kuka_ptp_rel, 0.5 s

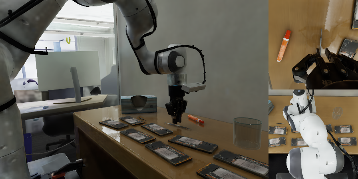R joints -13 38 20 -99 -17 133 -82, 664 55 30, -1 0 -100, -100 -9 1, 28. Camera 41 -493 272, 57 81 -11, 82 -58 -4

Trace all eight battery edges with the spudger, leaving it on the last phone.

PTP_REL {A1 0.17, A2 0.67, A3 -0.25, A4 -0.10, A5 -0.24, A6 0.74, A7 0.27}
GRIP(26.0)
